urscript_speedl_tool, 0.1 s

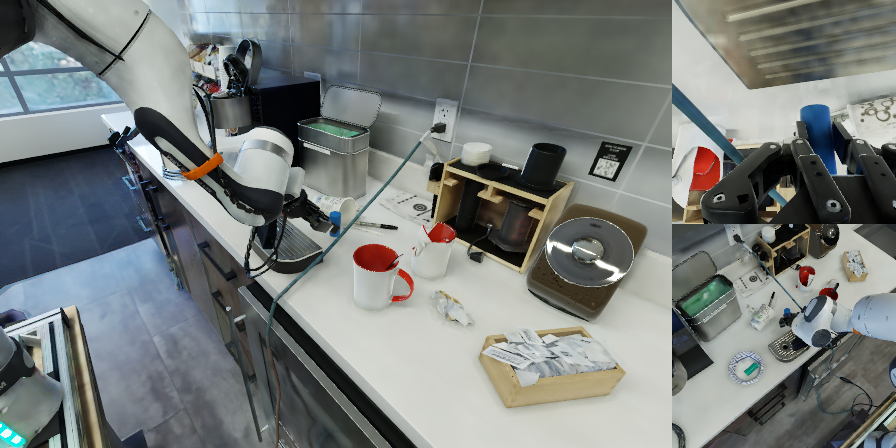R -9 448 699, 68 67 30, -40 -1 92, 28. Camera 511, 0 54 84, 100 -1 0

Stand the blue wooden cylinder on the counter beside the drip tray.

speedl(in_tool([0.020, -0.005, 0.030, 0.01, -0.11, -0.09]), a=5)
rq_move(255)
